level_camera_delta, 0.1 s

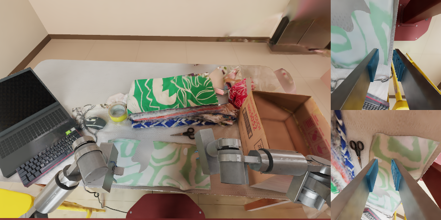R 139 641 255, -6 96 29, 16 29 -94, 24. L -206 667 173, 0 100 0, -3 0 -100, 25. Base. Head 0 53. Camera 752, 0 79 61, 100 0 0

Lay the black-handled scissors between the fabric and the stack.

done
